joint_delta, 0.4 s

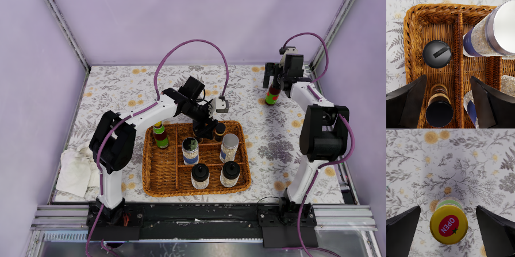R joints -3 110 80 -9 1 0, 525 -330 136, 79 -5 -61, -6 -100 0, 85. L joints -38 113 87 -35 40 36, 302 -47 121, -8 -73 -68, -99 -2 13, 65. Camera -183 2 953, 51 2 -86, 0 -100 -2

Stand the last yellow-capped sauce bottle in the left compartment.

R497523484520494495488 L593380465545423404520
